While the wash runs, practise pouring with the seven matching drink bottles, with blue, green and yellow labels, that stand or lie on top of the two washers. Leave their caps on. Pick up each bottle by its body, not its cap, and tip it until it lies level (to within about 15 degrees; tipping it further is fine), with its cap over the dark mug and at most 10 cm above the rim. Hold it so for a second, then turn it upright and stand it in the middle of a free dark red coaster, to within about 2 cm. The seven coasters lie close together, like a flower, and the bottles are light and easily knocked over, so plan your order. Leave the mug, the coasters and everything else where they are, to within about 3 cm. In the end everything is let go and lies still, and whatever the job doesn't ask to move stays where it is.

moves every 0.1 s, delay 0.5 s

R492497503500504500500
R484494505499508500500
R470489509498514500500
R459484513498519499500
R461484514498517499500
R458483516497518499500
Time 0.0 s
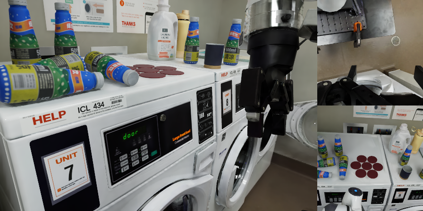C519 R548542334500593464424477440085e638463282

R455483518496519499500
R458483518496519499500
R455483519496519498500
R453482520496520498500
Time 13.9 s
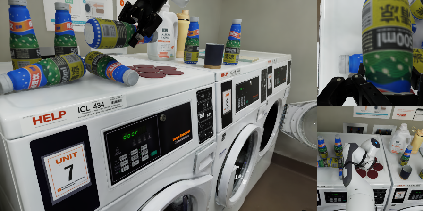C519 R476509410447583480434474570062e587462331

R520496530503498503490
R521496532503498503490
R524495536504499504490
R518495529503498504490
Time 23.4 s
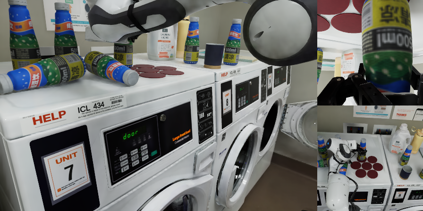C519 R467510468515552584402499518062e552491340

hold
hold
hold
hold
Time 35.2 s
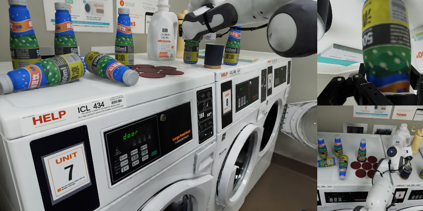C519 R539509527504557582400500504061e579492365

R500489499
R500479499
R500469499
R501473499
R501481500
R501491501
R500496501
R500498501
R500497501
R500497502
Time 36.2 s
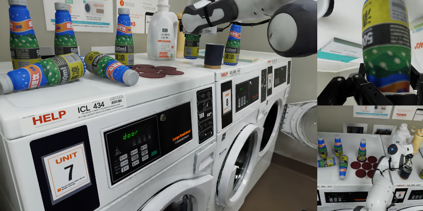C519 R539503526503557582400500504061e579492365

R500498502
R500500502
R499501502
hold
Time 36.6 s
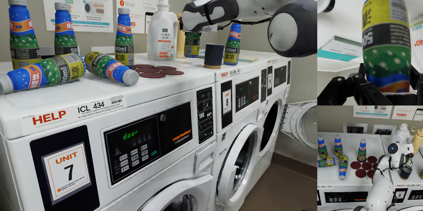C519 R539502526504557582400500504061e580492366

hold
hold
hold
hold
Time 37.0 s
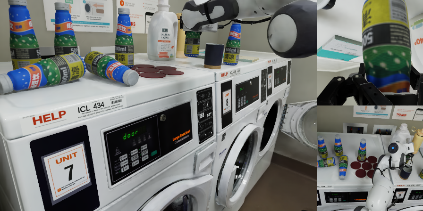C519 R539501526504558582400500504061e580492366

hold
hold
hold
R499500493498499504490
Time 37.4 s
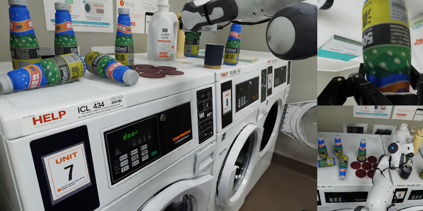C519 R539502527504557582400500504061e580493366

R498499487497499507490
R496497478493498513490
R495495469491497518490
R495493463488496521490
R495492459486496522490
R496494456485496523490
R497497455484496522490
R498499455484496522490
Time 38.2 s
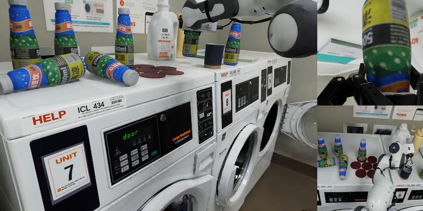C519 R537501525499560580400493504061e581491366

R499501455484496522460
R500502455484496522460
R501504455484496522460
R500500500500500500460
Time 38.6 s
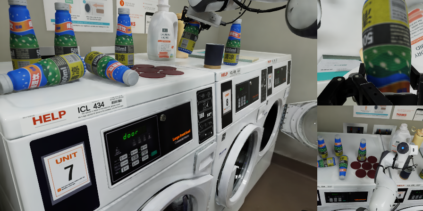C519 R536497518481566573405470503059e585483361

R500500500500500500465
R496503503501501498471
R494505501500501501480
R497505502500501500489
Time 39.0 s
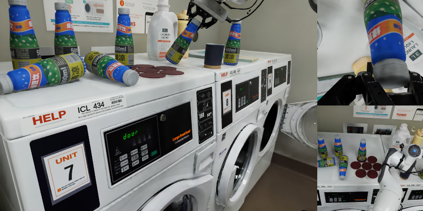C519 R535494509462569562415448505038e591477357

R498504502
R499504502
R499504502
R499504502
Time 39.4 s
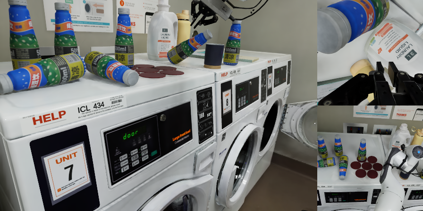C519 R536493508459568560416446504007e593476356

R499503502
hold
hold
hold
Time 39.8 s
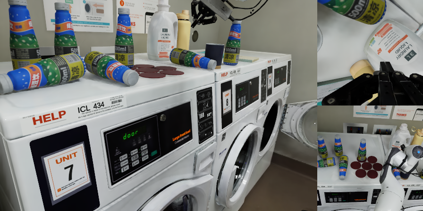C519 R536493508459568560416446504000e593476356

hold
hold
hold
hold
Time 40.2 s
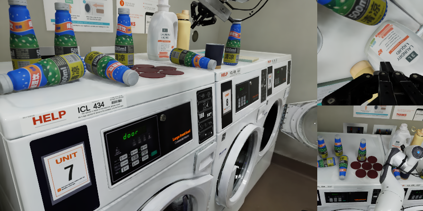C519 R535494508459568560416446504000e593476357

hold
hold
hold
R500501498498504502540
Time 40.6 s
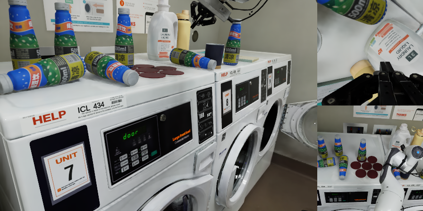C519 R535494509459568561416446505000e592476357

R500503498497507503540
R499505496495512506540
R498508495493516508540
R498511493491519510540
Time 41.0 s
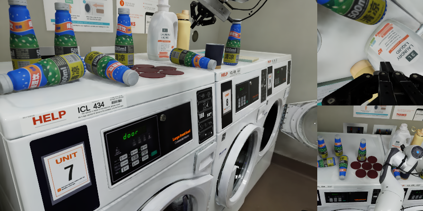C519 R535494509459568561416446505000e592476357

R499513492490521510540
R501514491490522511540
R502514491490522511540
R502514490490522512532
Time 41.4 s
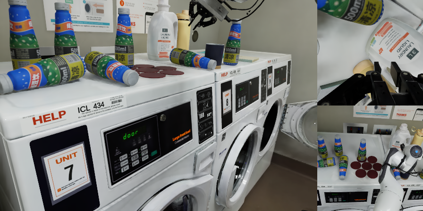C519 R534494509461568562419443513023e592476357

R503514489490522512524
R503513488490523512516
R503513487490523512507
R503514486489523512500
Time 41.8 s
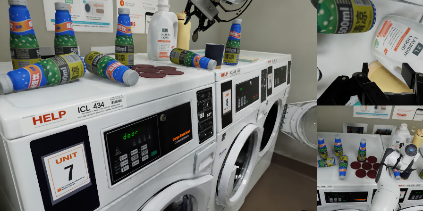C519 R533497508467570563430437534057e589476355

R504514485489523512500
R505515484489523512500
R505516484488523512500
R505517483488522512500
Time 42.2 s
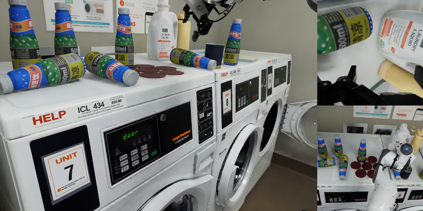C519 R531500506472572563448433553085e587476354

R505516482488523512500
R506517483488523512500
R506517482488523512500
R505517483488523512500
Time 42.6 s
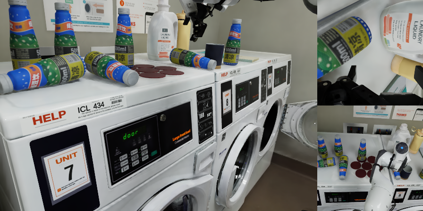C519 R530503505477574564471433568085e584476353

R505518483488523512500
R505518483488523512500
R505518484489524512500
R505518484489524511500
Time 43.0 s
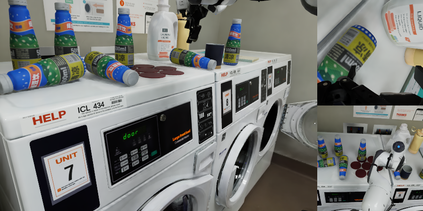C519 R529506502482577561496437578085e582476352

R505518484489523511500
R505515486491517508500
R505514488492515507500
R506513488492514507500
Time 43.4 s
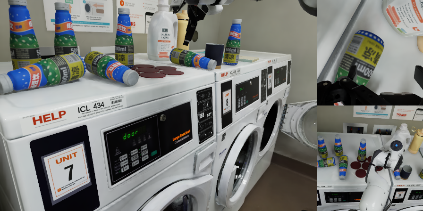C519 R529509499485580558522445581085e581476351

R506513488492513506500
R505512488493512506500
R504512489493512506500
R504511489493510505500
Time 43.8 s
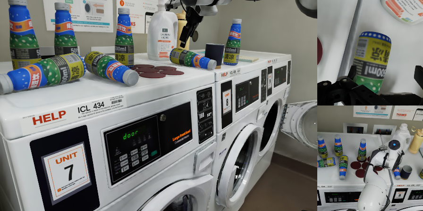C519 R528512496488583555543454578085e579476350

R504510490494508504500
R504508492495505503500
R504507493496503503500
R504506493496502502500
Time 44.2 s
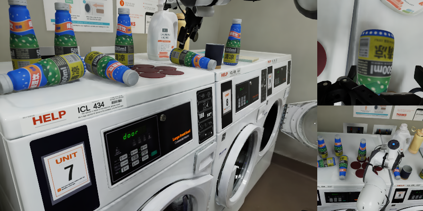C519 R528514495490584553555460573085e578476350

R504506493496501502500
R503505493496500502500
R501504495
R500502496
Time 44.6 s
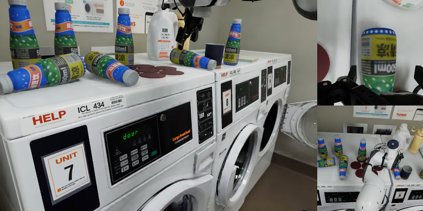C519 R528515494491585552561464570085e578476349

R500500497
R500499498
R501499498
R501499498
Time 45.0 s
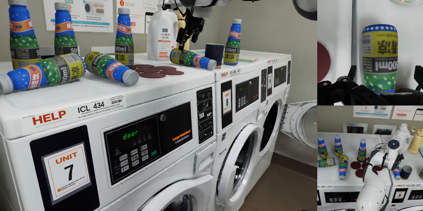C519 R529517493491586550563466570085e578476350

R501498498
R501498498
R500499499
hold
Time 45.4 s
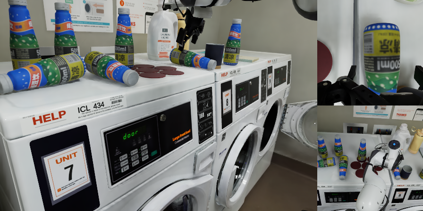C519 R529517492491587549564468570085e578476350

hold
hold
hold
hold
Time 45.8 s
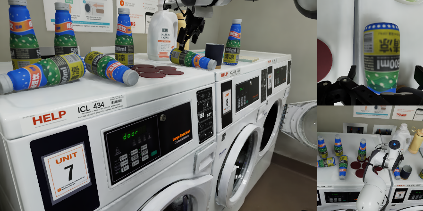C519 R529517492490587548563467571085e578476349

hold
R502510503500501498500
R505520506500501497500
R508531509500501497500
R510538514501501496500
R510535516502500497500
R509530518503500498500
R508521517503500498500
R506514515503500499500
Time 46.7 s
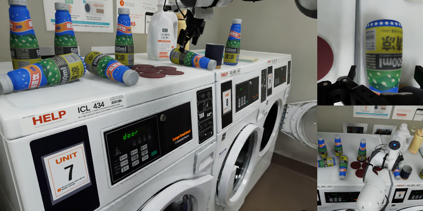C519 R530520491491588547562468571085e578476349

R504508513503500500500
R502504512503500500500
R501502512503500500500
R501501511503500500500
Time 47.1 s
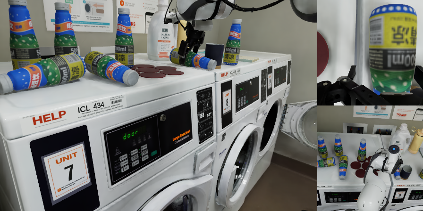C519 R532530493493589546562468572085e578477350

R501501511503500500500
R501501511503500500500
R501501510
R501501508
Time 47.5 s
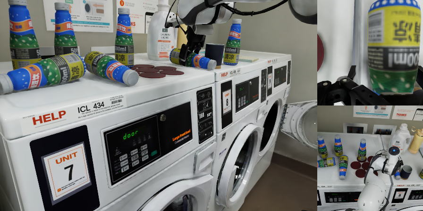C519 R533532493494589546562468572085e577477351

R499500505
R498499503
R498497502500500500460
R498497502500500500460
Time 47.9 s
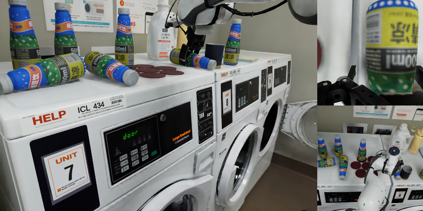C519 R533532494493588547562467571085e577477351

R498498501500500500460
R499500500500500500460
R500501499499500500460
R500501499499500500460
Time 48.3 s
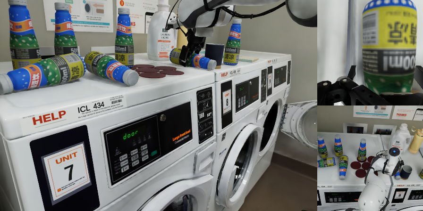C519 R534533496494588548562466571084e577478351

R500501499499500500460
hold
hold
hold
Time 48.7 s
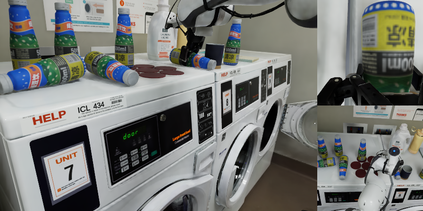C519 R533532496493587549562465571066e577478352

hold
R499493498
R499486497
R497472496
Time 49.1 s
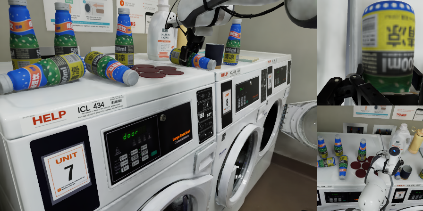C519 R533532496493587548562465571066e577478352

R496461496
R498467497
R500477498
R502488499
R503495499
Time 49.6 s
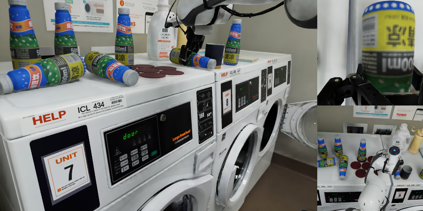C519 R533531496493588547561466571066e577479352

R504496499
R503496499
R503496499
R502497499
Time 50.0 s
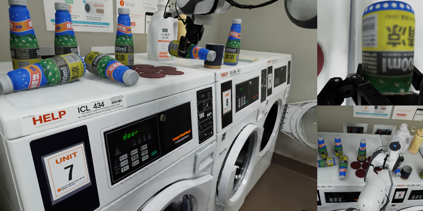C519 R531523495493588547561466572066e577479352

R502498498
R501499498
R501499498
R500500498
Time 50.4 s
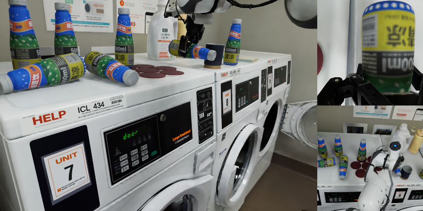C519 R532523495493588548561466572066e577479352

R500500498
R500501498
R500501498
R500501498
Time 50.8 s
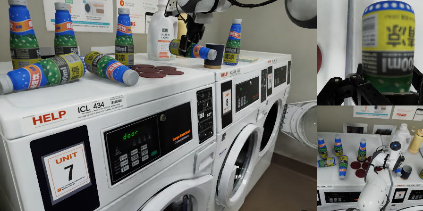C519 R532522496493588548561466571066e577478352

hold
hold
hold
hold
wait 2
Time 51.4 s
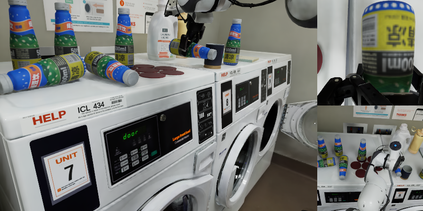C519 R532522495493588548562466571066e577478352

hold
hold
hold
hold
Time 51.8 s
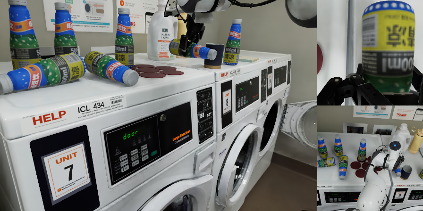C519 R532522495494588548562466571066e577478352

R496493494502497499490
R492486486504493499490
R490475478508486498490
R491467471510480497490
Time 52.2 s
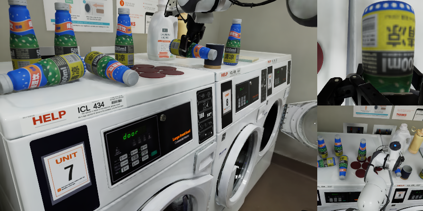C519 R532522495494588547562466571066e578478351

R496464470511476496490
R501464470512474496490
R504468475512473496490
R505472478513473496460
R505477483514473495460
